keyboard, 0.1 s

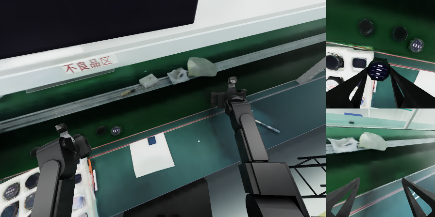R 294 519 386, 8 54 84, 99 -16 0, 99. L -334 550 119, -13 97 20, 85 0 52, 53. Base. Camera 647, -1 86 50, 100 1 0

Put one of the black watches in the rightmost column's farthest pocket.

L> a11 f1 s11 i1 q1 x10
